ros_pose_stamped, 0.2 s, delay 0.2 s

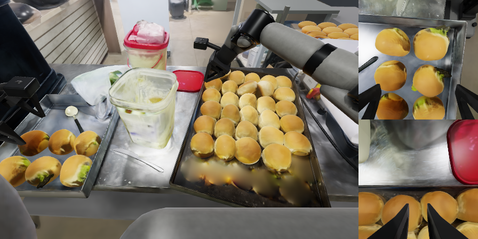R 627 -40 144, 13 46 -88, 96 -27 0, 21. L 353 425 181, 0 -34 -94, -100 -4 1, 87. Base. Camera 65 61 500, 70 0 -71, 0 -100 0
right_pose: {position: {x: 0.6272, y: -0.0399, z: 0.1444}, orientation: {x: -0.772, y: -0.586, z: -0.197, w: 0.147}}
right_gripper: {position: 0.0212}
left_pose: {position: {x: 0.3526, y: 0.4249, z: 0.1811}, orientation: {x: 0.711, y: -0.681, z: 0.121, w: 0.123}}
left_gripper: {position: 0.0874}
base: {forward: 0.0000, left: 0.0000, turn_left: 0.000}

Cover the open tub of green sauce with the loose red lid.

left_pose: {position: {x: 0.3526, y: 0.4252, z: 0.1810}, orientation: {x: 0.712, y: -0.681, z: 0.120, w: 0.123}}
left_gripper: {position: 0.0881}
base: {forward: 0.0186, left: -0.0010, turn_left: 0.024}
